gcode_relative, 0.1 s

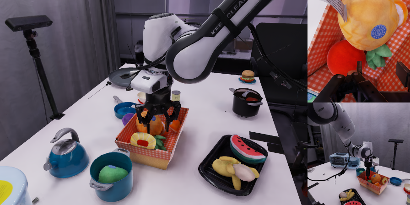R 657 -11 101, 1 0 -100, -89 -46 -1, 58. Camera 503 503 511, 27 -82 -50, -95 -31 0

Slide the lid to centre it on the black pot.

G91 G1 X-8.3 Y-12.1 Z18.1 A-0.4 B0.0 C-2.6 S58.2
